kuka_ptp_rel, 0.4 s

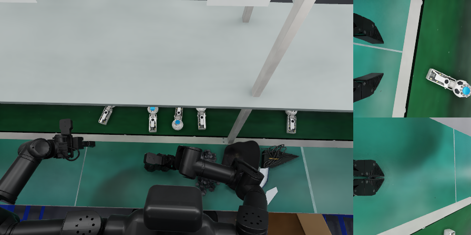R joints -41 -22 70 -116 -32 64 18, 304 152 23, 2 60 -80, 100 -3 0, 4. L joints -80 97 -86 -107 126 55 39, 377 474 103, 25 5 -97, 17 -98 0, 66. Camera 38 -19 1224, 42 2 -91, 5 -100 0

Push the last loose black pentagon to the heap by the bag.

R: PTP_REL {A1 1.63, A2 -11.78, A3 -1.05, A4 -7.84, A5 -0.68, A6 -3.76, A7 2.13}
R: GRIP(0.0)
L: GRIP(66.1)
